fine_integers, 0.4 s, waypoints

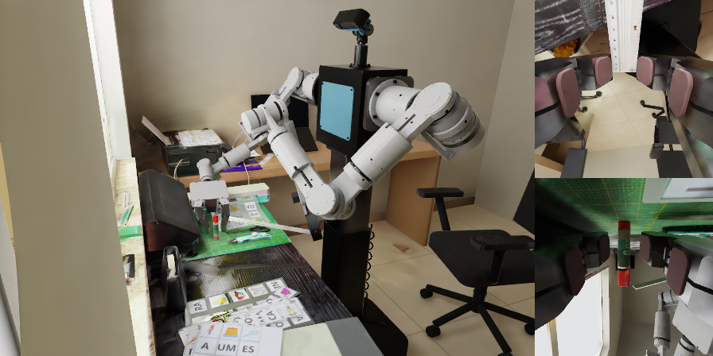R 500 -125 38, 9 96 -28, -99 10 2, 50. L 203 129 86, -27 10 -96, -35 -94 0, 30. Camera 752 1148 711, -32 -88 -34, -94 34 0
49968,-12468,3841,-13161,14875,10151,5020,20342,12862,8633,-30063,5410,4393,2950

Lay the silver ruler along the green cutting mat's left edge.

49282,-17541,7668,-14116,16126,9350,5032,22804,4632,9716,-30996,2447,4117,2936
